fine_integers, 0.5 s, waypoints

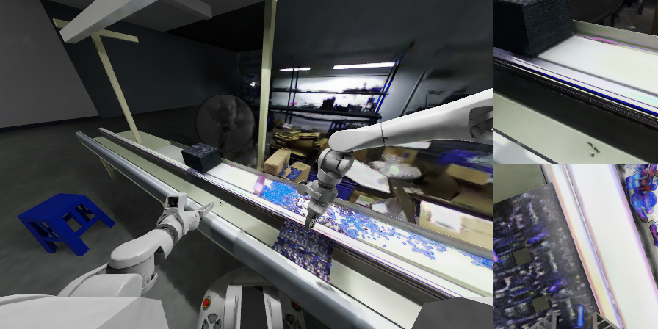R 278 -258 156, 0 0 -100, 60 -80 0, 22. L 311 239 256, 89 0 -46, 0 -100 0, 119. Base. Camera -117 26 709, 86 0 -51, 0 -100 0
27800,-25825,15553,-29757,-9955,-1,2152,31101,23881,25596,-26799,-32,-16372,11852,0,0,0

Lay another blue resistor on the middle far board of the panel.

27940,-25925,14712,-30216,-8545,3,2400,31101,23880,25600,-26799,-12,-16337,11852,-2,-2,-1
